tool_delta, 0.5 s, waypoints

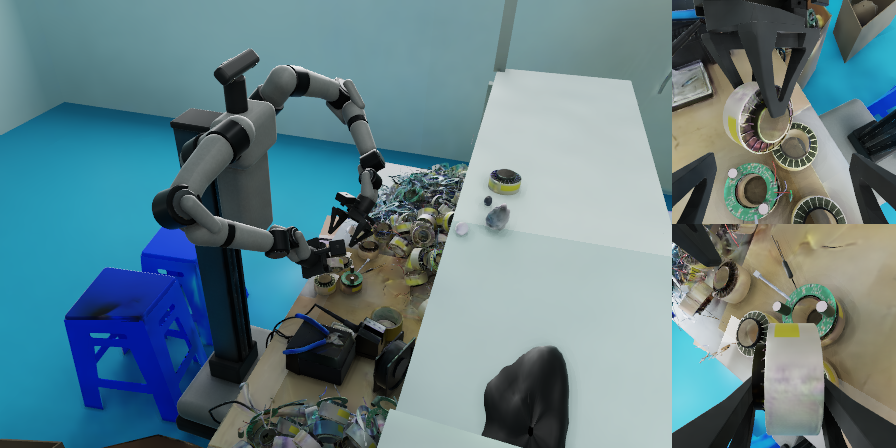R -23 970 1216, 51 67 53, 14 55 -83, 38. L 16 921 1279, -56 64 -53, -69 0 73, 84. Camera 1097, 0 57 83, 100 0 0

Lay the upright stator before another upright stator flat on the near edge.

R509496499503505532487 L496485514502498500501
